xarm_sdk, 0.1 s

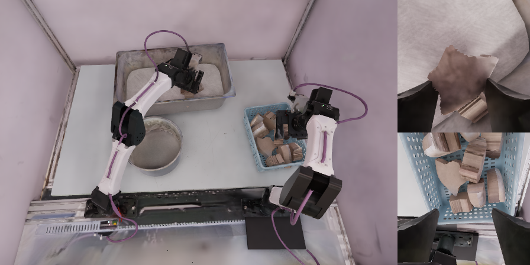R 242 -378 167, 37 8 -93, 4 -100 -7, 84. L 520 -2 111, 52 -36 -77, -49 -87 7, 65. Camera -158 -29 966, 46 -1 -89, -1 -100 1
right.set_servo_cartesian([241.6, -378.2, 166.8, -175.4, -21.9, 0.3])
right.set_gripper_position(845)
left.set_servo_cartesian([520.3, -1.8, 111.4, 174.9, -39.0, -26.5])
left.set_gripper_position(658)

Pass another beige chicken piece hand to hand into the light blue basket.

right.set_servo_cartesian([265.2, -349.3, 176.5, -167.6, -20.9, -1.4])
right.set_gripper_position(850)
left.set_servo_cartesian([522.9, -10.2, 151.5, 175.0, -46.7, -32.5])
left.set_gripper_position(547)
